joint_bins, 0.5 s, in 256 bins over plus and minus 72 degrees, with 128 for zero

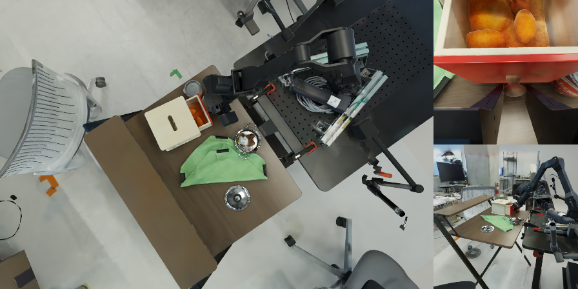R joints -26 122 62 3 -12 -15, 433 -175 53, 57 -6 -82, -13 -99 -2, 20. Camera 505 -14 985, -2 -4 -100, -85 53 0

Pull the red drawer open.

124 118 112 133 126 125 129
